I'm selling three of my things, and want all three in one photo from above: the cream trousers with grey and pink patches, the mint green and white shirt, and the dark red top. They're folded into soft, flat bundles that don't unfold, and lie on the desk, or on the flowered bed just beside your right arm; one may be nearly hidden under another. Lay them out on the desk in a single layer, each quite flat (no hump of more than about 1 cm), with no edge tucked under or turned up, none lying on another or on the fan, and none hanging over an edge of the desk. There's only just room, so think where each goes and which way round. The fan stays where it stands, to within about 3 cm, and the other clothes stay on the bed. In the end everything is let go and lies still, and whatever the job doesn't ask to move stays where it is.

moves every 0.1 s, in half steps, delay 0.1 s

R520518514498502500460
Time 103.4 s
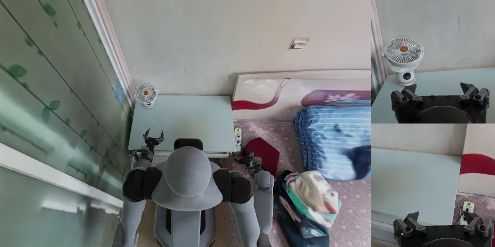C561 R584801368482560578597499523090e576755222 L448794403515524596599498485090e427775241

R537538528498502500460
R544546531498502499466e552514531
R546548530496504499485e554508530
R546548530496504501495
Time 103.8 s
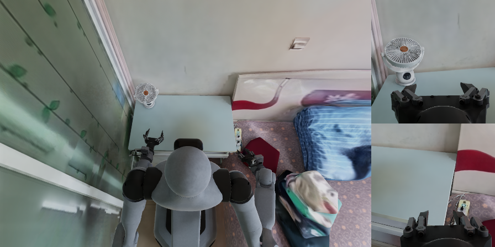C561 R592809373484561578598499521047e583759228 L448794403515524596599498485090e427775241

R544546531
R544546531498502500500
R547548532496504499500e548508538
R547546532e550502538
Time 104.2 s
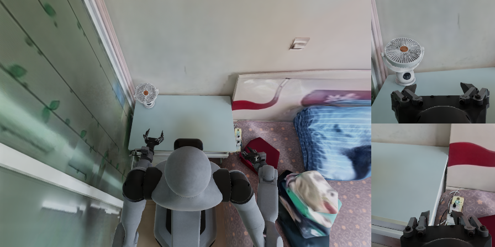C561 R602818380486562577598499519046e591762235 L448794403515524596599498485090e427775241

R544548531496502501500
R546550530
R544546531498504500500
R542550529496504499500
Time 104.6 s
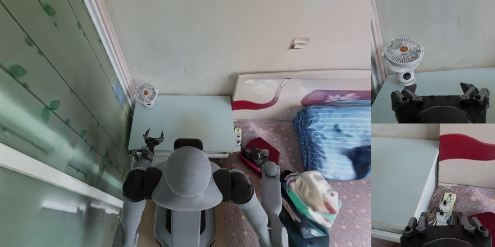C561 R610827386487564576599500517046e598764243 L448794403515524596599498485090e427775241

R544552531e535506543
R544550529498502499500e535502543
R545552526496504499500
R544552529
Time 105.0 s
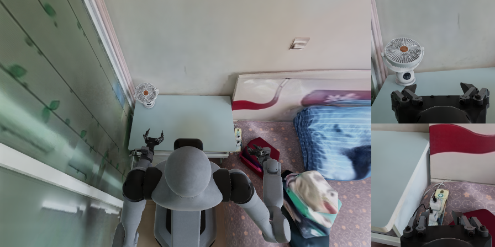C561 R619837392488565575599500515046e603767252 L448794403515524596599498485090e427775241

R544550529496504501500
R543552527
R542550529
R541548525496502499500
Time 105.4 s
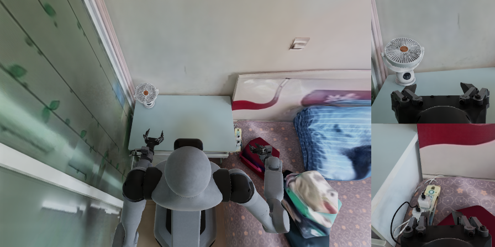C561 R626846398489566574599500514046e606770260 L448794403515524596599498485090e427775241

R526532514
R519524512
R520524514500502500500
R521524511
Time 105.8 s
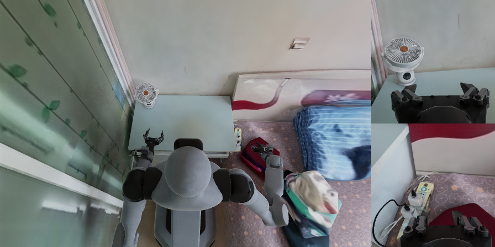C561 R632853402491567573599500512046e608772268 L448794403515524596599498485090e427775241

R517520510
R512518507498500500500
R510514506
R510510506
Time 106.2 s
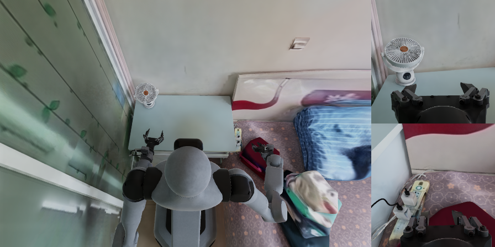C561 R635856404491568573599501512046e608773272 L448794403515524596599498485090e427775241

R509508504
R507508504498500499500
R507508504
R507508504
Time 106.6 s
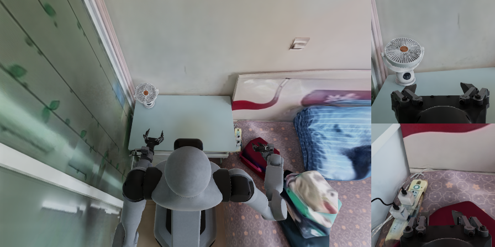C561 R636858405491568573599501512046e608774274 L448794403515524596599498485090e427775241

R507506503
hold
hold
hold
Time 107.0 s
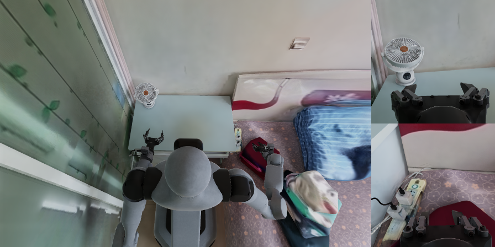C561 R637859405491568572599500511046e608774275 L448794403515524596599498485090e427775241

hold
R500518500
R502538500
R500532498
R500530498
R502528501500502500500
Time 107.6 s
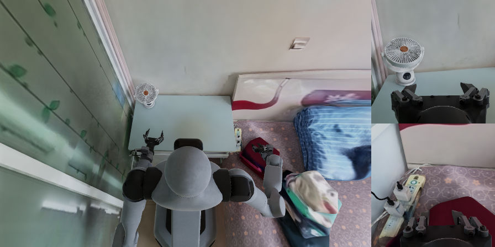C561 R638864405492568573599500512046e607775277 L448794403515524596599498485090e427775241

R500532498
R500520500
R502516500
R502516500
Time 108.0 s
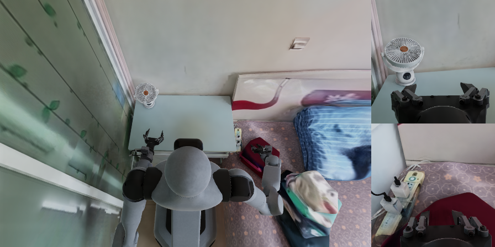C561 R638868405492568573599500511046e606777280 L448794403515524596599498485090e427775241

R500518498
R500514500
R498514500
R498514500
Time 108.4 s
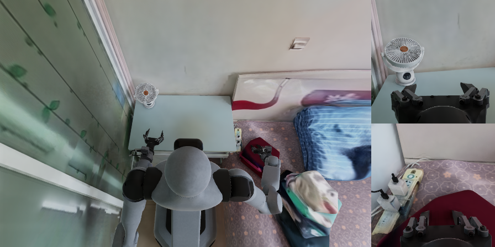C561 R638871406492568573599500511046e606777281 L448794403515524596599498485090e427775241

R498516499
R498512499
R497508497499502502460
R497508495498502500460
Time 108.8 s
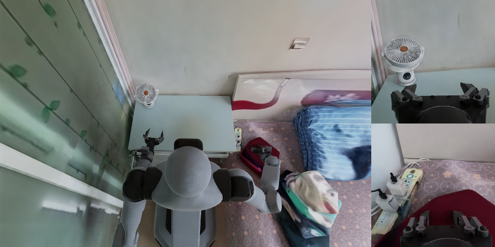C561 R638872406492568573599500511041e605778282 L448794403515524596599498485090e427775241

R496510493498500500466
R496512491498500500485
R496510493498500500491
R499508494498500500491
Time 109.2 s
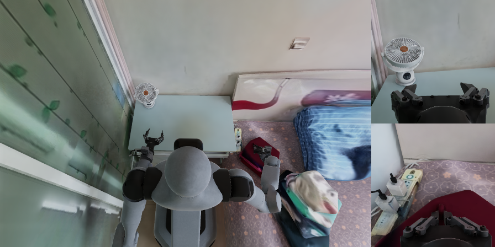C561 R638872406492568573599500511010e605778282 L448794403515524596599498485090e427775241

R499506494498500500491
R499504496
R499504496
R499504496
R499504496
R500502498
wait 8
R500476498
R501448498
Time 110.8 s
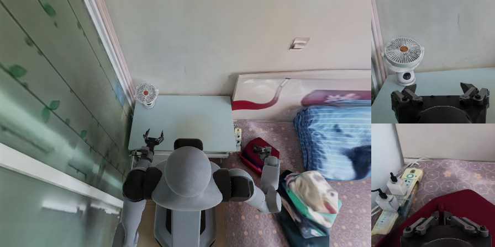C561 R637872405492569572599501511010e606777280 L448794403515524596599498485090e427775241

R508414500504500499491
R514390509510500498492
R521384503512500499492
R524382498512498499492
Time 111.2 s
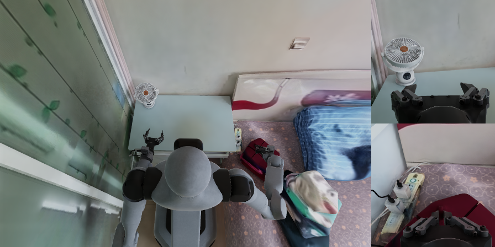C561 R639860402492569572600501510010e608773273 L448794403515524596599498485090e427775241

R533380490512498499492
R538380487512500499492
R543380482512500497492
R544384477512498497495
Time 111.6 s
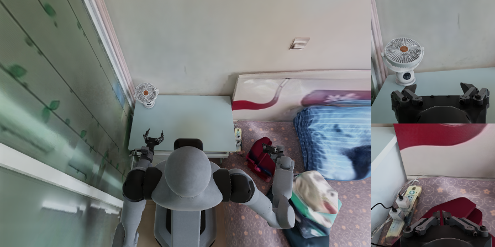C561 R646837395492565575600501510000e612765262 L448794403515524596599498485090e427775241

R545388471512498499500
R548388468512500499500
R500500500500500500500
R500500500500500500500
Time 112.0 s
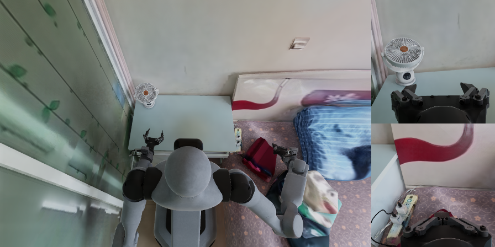C561 R653824389492563577600501510000e614758255 L448794403515524596599498485090e427775241

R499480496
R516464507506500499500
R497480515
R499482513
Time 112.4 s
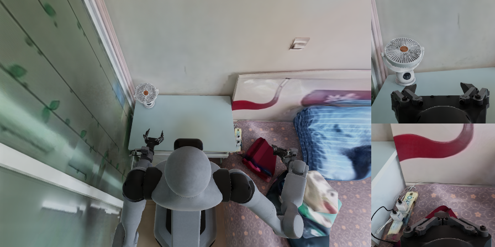C561 R653825387491564576600503510000e614758255 L448794403515524596599498485090e427775241

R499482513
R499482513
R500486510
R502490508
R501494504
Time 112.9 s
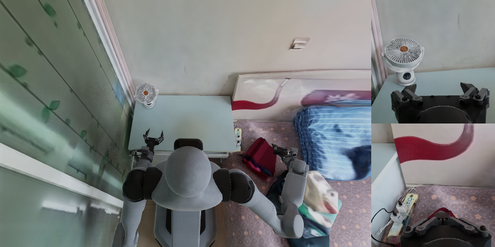C561 R653824388491563577599502510000e614758255 L448794403515524596599498485090e427775241

R500496502
hold
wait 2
R507526484495498497540
R513550468489498496540
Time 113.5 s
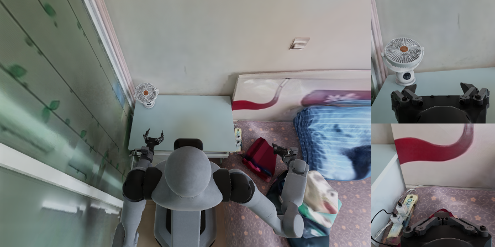C561 R653823389491563578599502510004e614758255 L448794403515524596599498485090e427775241

R514556464487498499537
R514556464487498499517
R519562460485498497506
R515554466487498497500
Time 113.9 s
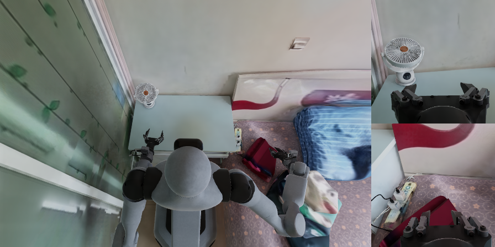C561 R656835381490569571599501512044e616756256 L448794403515524596599498485090e427775241

R515552466487498497500
R516560461485498497500
R515552466487498499500
R515552466487498499500
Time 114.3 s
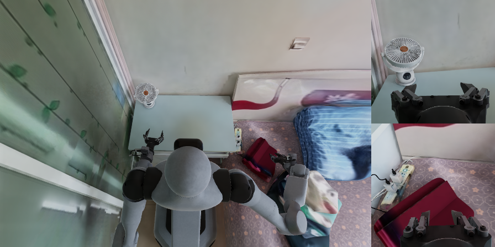C561 R659844375490575566599501514044e617755258 L448794403515524596599498485090e427775241

R517554465487498497500
R515552466487498499500
R510530479494498499500
R510524483493500497500
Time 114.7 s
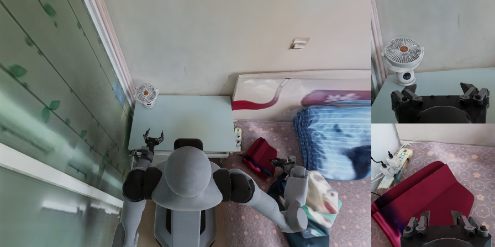C561 R661853370490579560599501516044e619755261 L448794403515524596599498485090e427775241

R508528482493500497500
R508528482494500499500
R508524484494500499500
R505518486
